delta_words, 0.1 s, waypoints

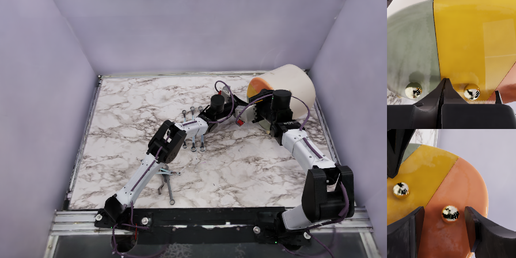R 258 747 602, -27 45 85, -20 -89 40, 53. L 246 851 635, 91 2 40, 1 -100 2, 0. Camera 954, -2 85 52, 100 3 0

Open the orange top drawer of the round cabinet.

R left 1 up 6 away 2 tipaway 1 close 1 L right 4 up 2 near 3 tipaway 0 open 1
